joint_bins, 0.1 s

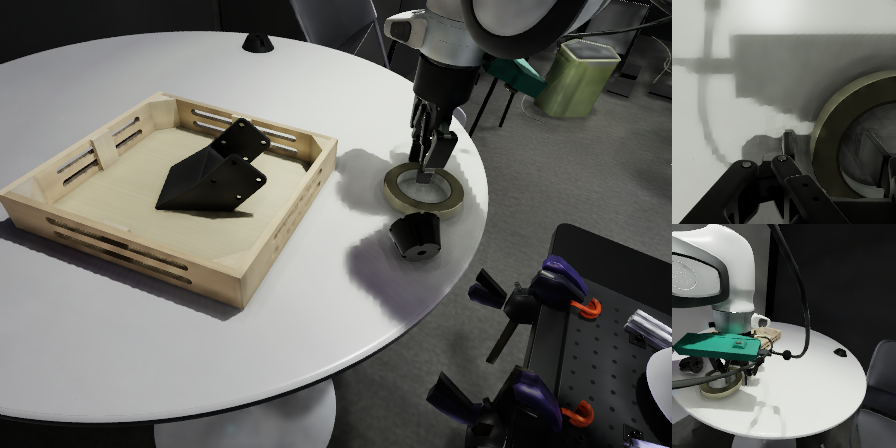R joints 0 -1 -13 -146 1 146 -45, 442 -100 18, 0 0 -100, -52 85 0, 52. Camera 339 423 366, 29 -67 -68, -88 -47 9

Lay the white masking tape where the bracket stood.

128 128 128 128 128 128 128 152
